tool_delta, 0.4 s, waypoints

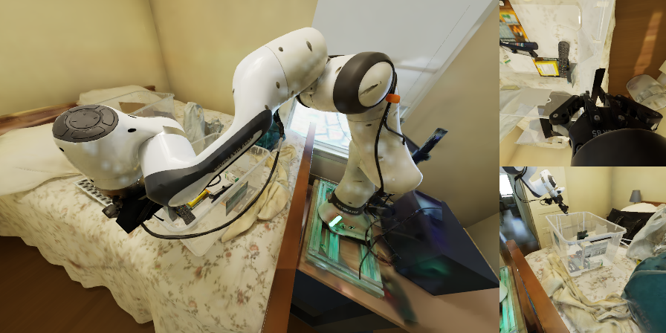R -315 407 283, -30 92 27, -54 7 -84, 27. Camera 679, 4 63 78, 100 -7 0

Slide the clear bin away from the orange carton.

R500555498501499499473
